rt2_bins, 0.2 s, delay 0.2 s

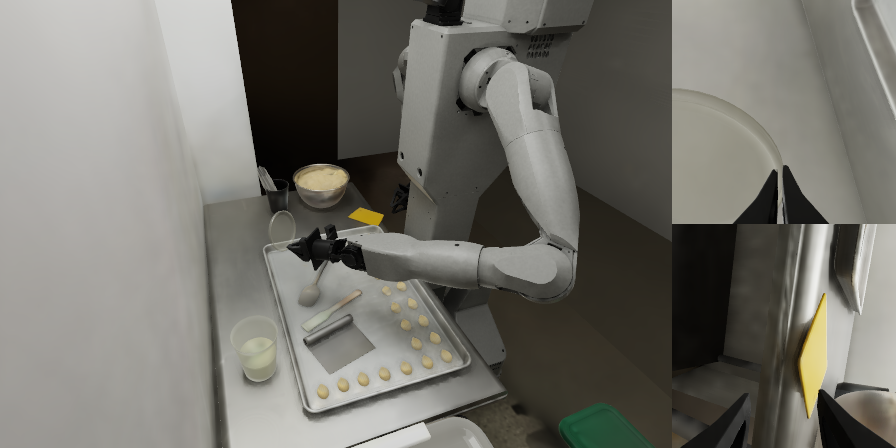R 42 -253 14, 84 34 -42, 40 14 91, 41. L 543 81 187, 68 -68 -26, -18 18 -97, 3. Camera 693 948 883, -26 -78 -58, -95 31 0

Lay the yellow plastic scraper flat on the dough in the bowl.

0 128 127 127 128 130 126 141 128 128 128 128 128 128 255
